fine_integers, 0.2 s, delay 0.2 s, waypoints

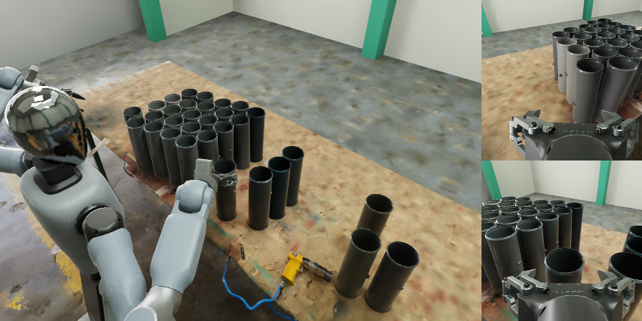R 426 -212 298, 74 48 -47, 54 -84 0, 103. L 305 568 302, 72 -40 -56, -49 -87 -1, 103. Camera -146 -866 1080, 55 53 -64, 69 -72 0
42553,-21241,29752,-23724,-6907,-14220,10320,30520,56769,30224,25010,-6672,13268,10320

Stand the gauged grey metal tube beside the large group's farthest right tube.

44714,-19160,27752,-23779,-7018,-14090,10320,30520,56769,30224,25010,-6672,13268,10320
